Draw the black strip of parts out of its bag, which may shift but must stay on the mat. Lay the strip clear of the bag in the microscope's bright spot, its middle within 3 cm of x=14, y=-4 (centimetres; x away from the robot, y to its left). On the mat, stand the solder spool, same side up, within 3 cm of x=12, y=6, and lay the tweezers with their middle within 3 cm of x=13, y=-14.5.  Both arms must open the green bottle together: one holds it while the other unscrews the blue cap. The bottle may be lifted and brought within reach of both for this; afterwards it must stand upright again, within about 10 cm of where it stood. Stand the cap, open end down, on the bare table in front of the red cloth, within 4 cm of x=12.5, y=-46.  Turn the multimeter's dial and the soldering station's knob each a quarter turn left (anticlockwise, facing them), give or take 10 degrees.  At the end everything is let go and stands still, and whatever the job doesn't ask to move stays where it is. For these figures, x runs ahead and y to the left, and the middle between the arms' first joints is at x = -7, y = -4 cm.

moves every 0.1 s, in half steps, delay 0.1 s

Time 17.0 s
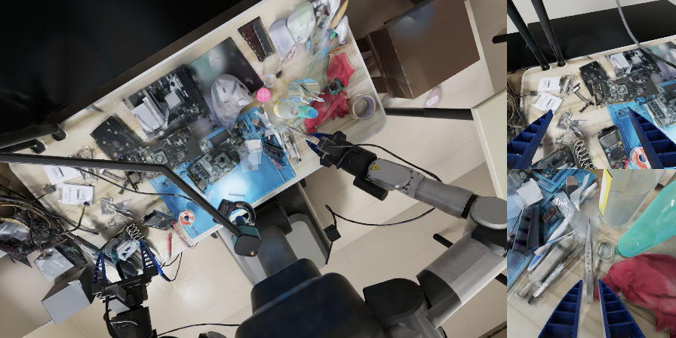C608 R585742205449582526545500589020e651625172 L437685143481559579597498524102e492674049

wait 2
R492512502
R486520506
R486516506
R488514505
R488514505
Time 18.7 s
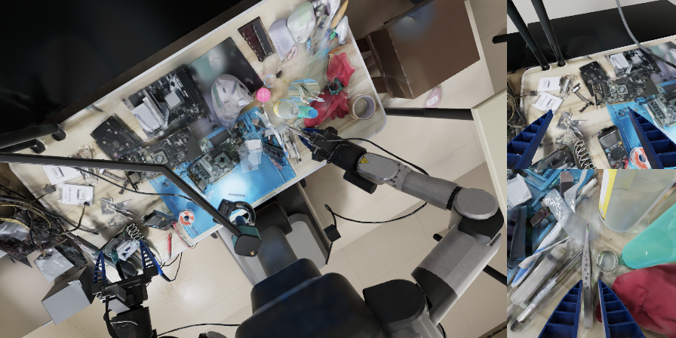C608 R580749208449582526546500589020e646631174 L437685143481559579597498524102e492674049

hold
hold
hold
hold
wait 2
R500500500500500500480
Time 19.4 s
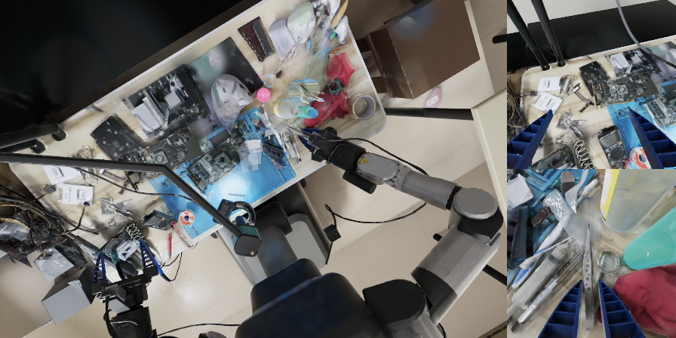C608 R580749208449582526545500589020e646631174 L437685143481559579597498524102e492674049

R501500498500500500480
R501500498500500500490
R501500498500500500490
R501500498500500500490
R495470493
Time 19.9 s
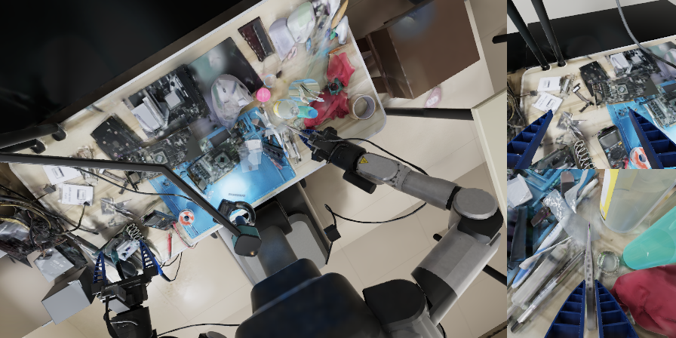C608 R580749208449582526545500589011e646631175 L437685143481559579597498524102e492674049

R491440486
R477444472500490500490
R466462457500484500490
R460482447500480500490
R460496447500478500490
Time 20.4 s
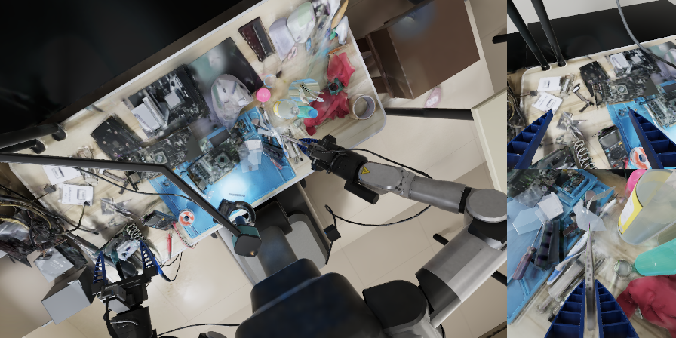C608 R575740200447582522538500592011e646623178 L437685143481559579597498524102e492674049

R459502446499478502490
R455500444499480502490
R457500445500480500490
R455500444499478502490
R457502445499478502490
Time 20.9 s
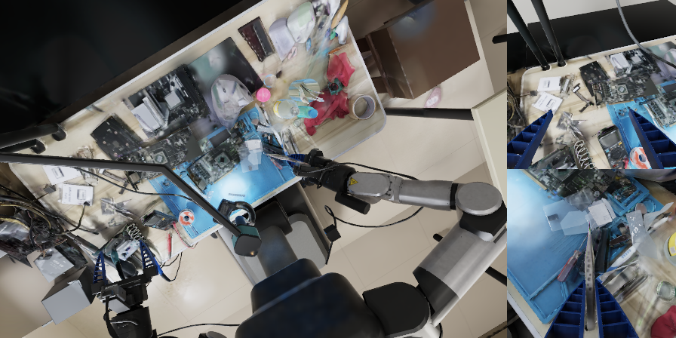C608 R565740186444582512520500598011e642625181 L437685143481559579597498524102e492674049

R457502445500480500490
R458502443500480500490
R457504445499480502490
R474502468499488502490
R479506475500492500490
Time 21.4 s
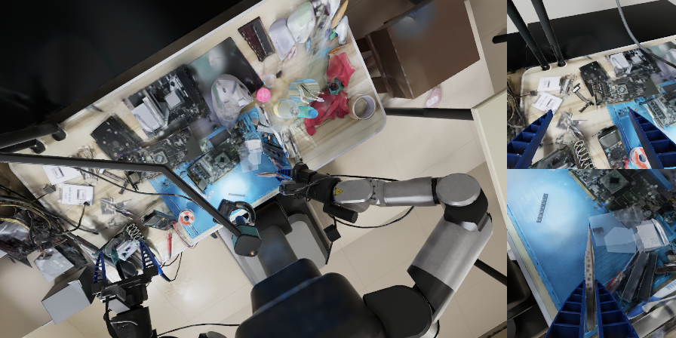C608 R556741172443582501502500600011e636630185 L437685143481559579597498524102e492674049

R478512473500494500490
R478510473499494502490
R486514484
R491516486
R491514486
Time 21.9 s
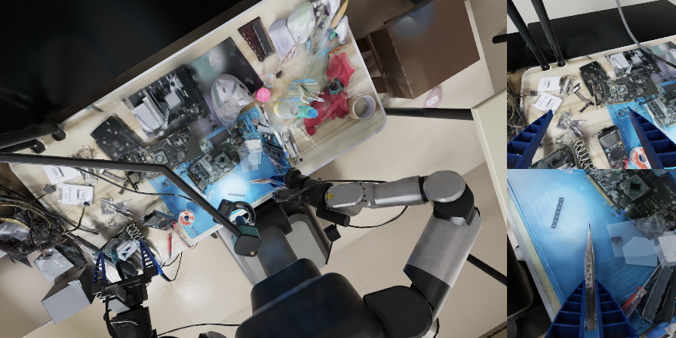C608 R551744166443582499497500600011e632635185 L437685143481559579597498524102e492674049

R494510494
R492508498
R494506499
R493506496
R494506499
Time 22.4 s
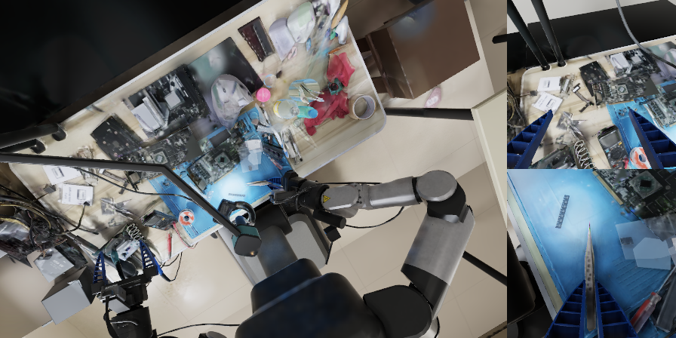C608 R550747164443582498497500600011e631638184 L437685143481559579597498524102e492674049

R494506499
R494506499
R496504500
R496500503
R498500504
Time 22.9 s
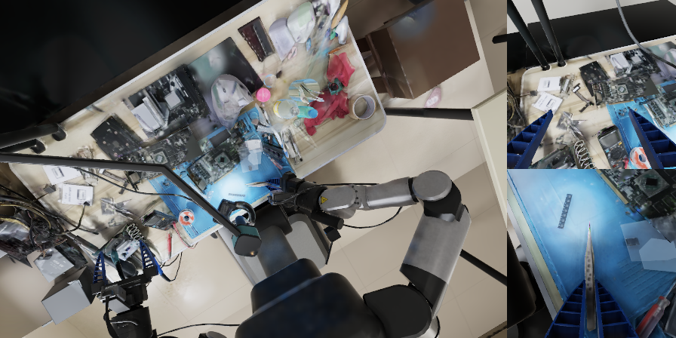C608 R549748162443582498497500600011e630640184 L437685143481559579597498524102e492674049

R498500504
R498498504
R497498505
R498500504
hold
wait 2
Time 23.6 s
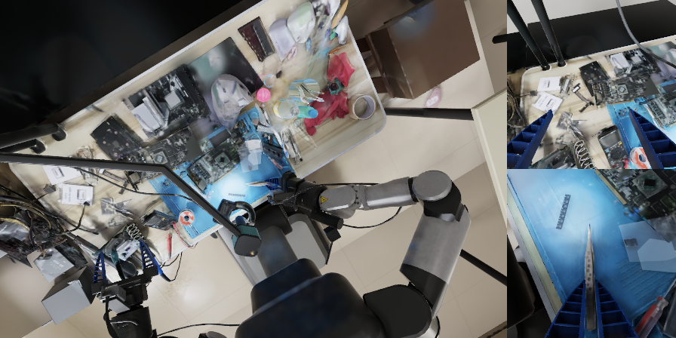C608 R549748163443582499497500600011e630640184 L437685143481559579597498524102e492674049

hold
R500500500500500500534
R500498500500500500534
R515472501500500500526
R529446502500500500507
R542434515497508494500
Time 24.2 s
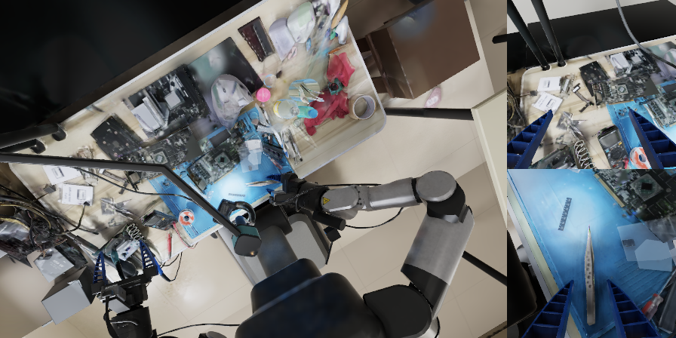C608 R550744163442582499498500600043e632637184 L437685143481559579597498524102e492674049

R546432525495518488500
R539440537494524486500
R534452539491528486500
R531456544494528486500
R534458543492528485500
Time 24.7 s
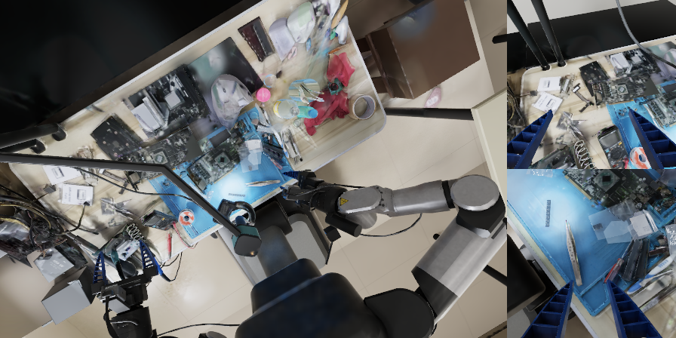C608 R561730171452588504518505598043e637620187 L437685143481559579597498524102e492674049

R529456543492528485500
R530456546494528486500
R528456545494526486500e512452490
R532456547492528485500
R524456553493528487500
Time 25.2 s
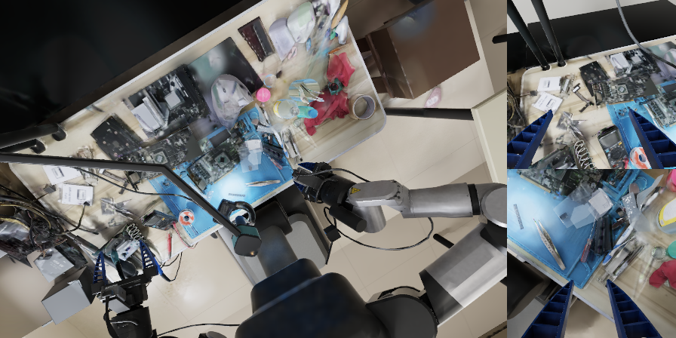C608 R570720181468595506545509589043e639607187 L437685143481559579597498524102e492674049

R523460558496526486500
R521466566496526486500
R517470566496526486500
R514476571498524487500
R510480571497522489500
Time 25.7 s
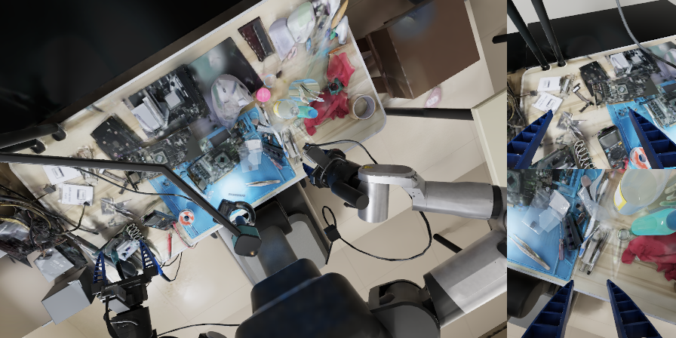C608 R576712194483598505567507574043e638599187 L437685143481559579597498524102e492674049

R504486573497520489500
R501490573498518492500
R500494572498518492500
R501496571496516491500
R497496544497508496500
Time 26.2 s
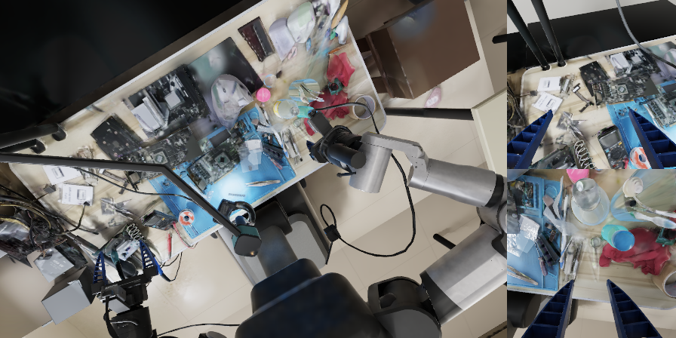C608 R578709211493600503579504561043e632600191 L437685143481559579597498524102e492674049

R498498538499508497500
R501500537498510495500
R497498535500508496500
R497498528499506497500e489516508
R498498524497506496500e490516506
